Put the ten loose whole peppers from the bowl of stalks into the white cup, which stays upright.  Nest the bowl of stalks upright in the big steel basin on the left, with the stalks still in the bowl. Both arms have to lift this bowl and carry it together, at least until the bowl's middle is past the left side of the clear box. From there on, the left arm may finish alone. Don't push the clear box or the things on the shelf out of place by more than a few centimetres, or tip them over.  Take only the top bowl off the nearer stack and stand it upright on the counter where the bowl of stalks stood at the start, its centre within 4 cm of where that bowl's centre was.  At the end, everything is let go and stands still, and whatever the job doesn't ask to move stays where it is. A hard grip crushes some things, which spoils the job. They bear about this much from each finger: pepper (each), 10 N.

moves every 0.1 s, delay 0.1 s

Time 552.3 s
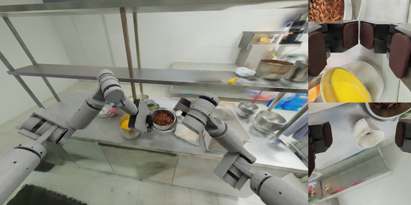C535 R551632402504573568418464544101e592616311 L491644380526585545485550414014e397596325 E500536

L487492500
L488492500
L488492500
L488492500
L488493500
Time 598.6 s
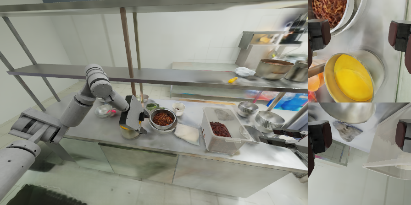C535 R684642361485566574408517466101e675613213 L483636380525585545485550415101e391592325 E500536

hold
hold
hold
hold
hold
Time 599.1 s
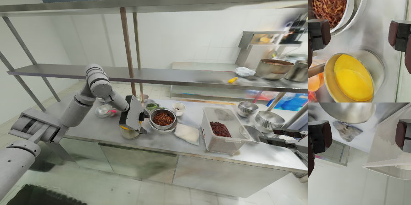C535 R684642361485566574408517466101e675613213 L483636380525585545485550415101e391592325 E500536

hold
hold
hold
hold
hold
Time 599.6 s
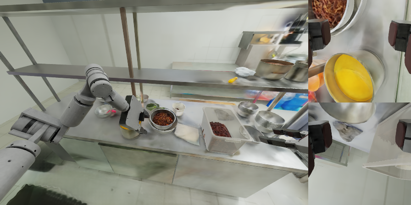C535 R684642361485566574408517466101e675613213 L483636380525585545485550415101e391592325 E500536

hold
hold
hold
hold
hold
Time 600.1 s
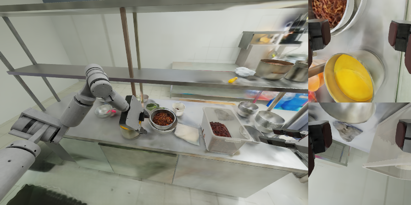C535 R684642361485566574408517466101e675613213 L483636380525585545485550415101e391592325 E500536

hold
hold
hold
hold
hold
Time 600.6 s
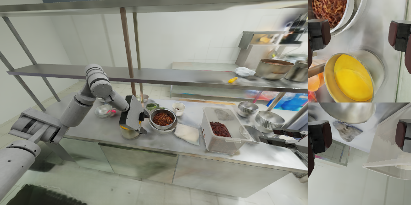C535 R684642361485566574408517466101e675613213 L483636380525585545485550415101e391592325 E500536

hold
hold
hold
hold
hold
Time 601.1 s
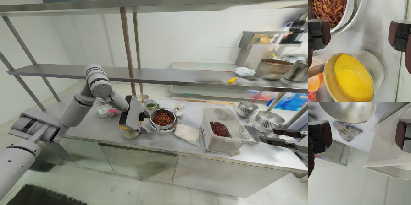C535 R684642361485566574408517466101e675613213 L483636380525585545485550415101e391592325 E500536

hold
hold
hold
hold
hold
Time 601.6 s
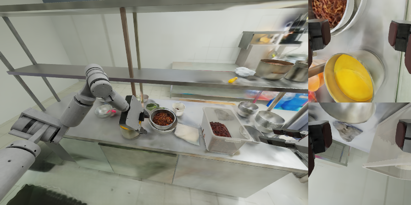C535 R684642361485566574408517466101e675613213 L483636380525585545485550415101e391592325 E500536

hold
hold
hold
hold
hold
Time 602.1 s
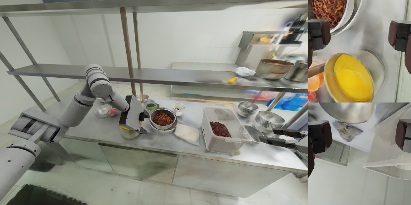C535 R684642361485566574408517466101e675613213 L483636380525585545485550415101e391592325 E500536

hold
hold
hold
hold
hold
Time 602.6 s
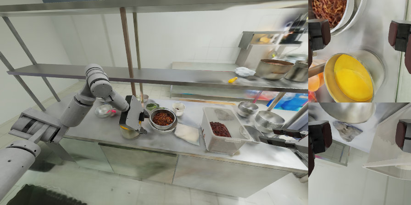C535 R684642361485566574408517466101e675613213 L483636380525585545485550415101e391592325 E500536

hold
L500499500500500500460
L500500500500500500460
L500500500500500500468
L500500500500500500460
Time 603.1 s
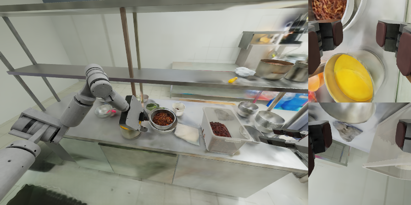C535 R684642361485566574408517466101e675613213 L483636380526585545485550415039e391592325 E500536

hold
L500500500500500500496
L500499500500500500495
L500499500
hold
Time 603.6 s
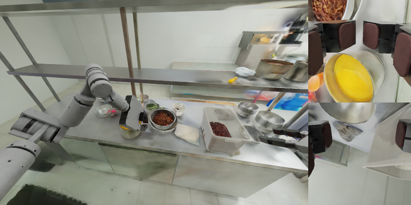C535 R684642361485566574408517466101e675613213 L483636380526585545485550415014e391592325 E500536

hold
hold
hold
hold
hold
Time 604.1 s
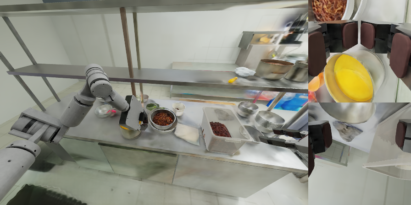C535 R684642361485566574408517466101e675613213 L483636380526585545485550415014e391592325 E500536

hold
hold
hold
hold
hold
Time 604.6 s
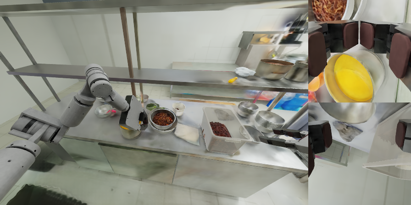C535 R684642361485566574408517466101e675613213 L483636380526585545485550415014e391592325 E500536

hold
hold
hold
hold
hold
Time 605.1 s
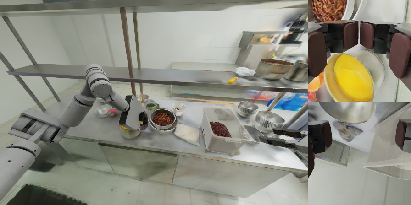C535 R684642361485566574408517466101e675613213 L483636380526585545485550415014e391592325 E500536

hold
hold
hold
hold
hold
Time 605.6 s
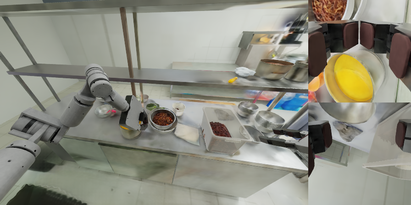C535 R684642361485566574408517466101e675613213 L483636380526585545485550415014e391592325 E500536

done
